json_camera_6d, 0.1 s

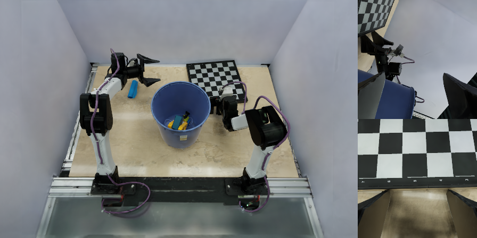R 225 -79 1113, -9 -54 84, 99 -9 5, 86. L -108 -238 975, 88 -25 40, 1 -84 -55, 86. Camera 958, 1 -48 -88
{"right": {"position": [0.225, -0.079, 1.113], "rotation": [-0.049, -0.836, -0.546, 0.994, -0.092, 0.052], "gripper": 0.086}, "left": {"position": [-0.108, -0.238, 0.975], "rotation": [-0.470, -0.487, 0.736, 0.011, -0.837, -0.547], "gripper": 0.086}}

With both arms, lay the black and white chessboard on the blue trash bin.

{"right": {"position": [0.209, -0.077, 1.117], "rotation": [-0.001, -0.867, -0.498, 1.000, 0.002, -0.007], "gripper": 0.086}, "left": {"position": [-0.108, -0.238, 0.975], "rotation": [-0.470, -0.485, 0.737, 0.011, -0.838, -0.545], "gripper": 0.086}}
